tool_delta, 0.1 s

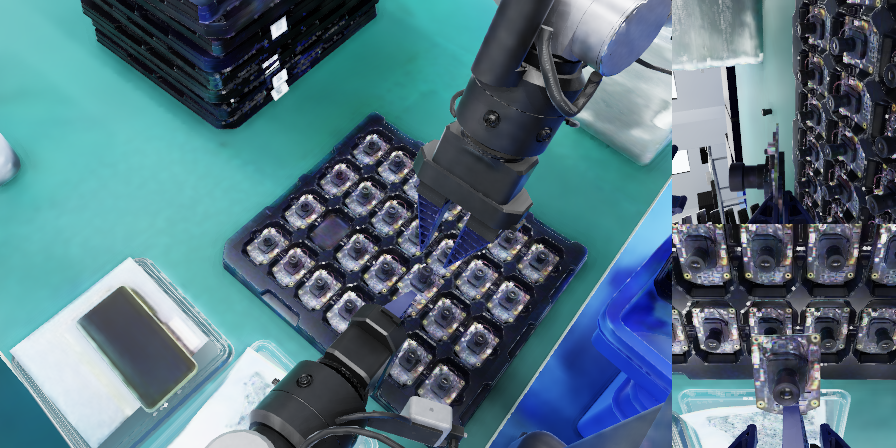R 113 534 283, -20 95 -23, 75 0 -66, 30. L 86 583 247, 62 31 72, -20 95 -23, 4. Camera 701, 0 86 51, 100 0 0

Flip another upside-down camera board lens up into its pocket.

R500500503500500500501 L499499499500500500496
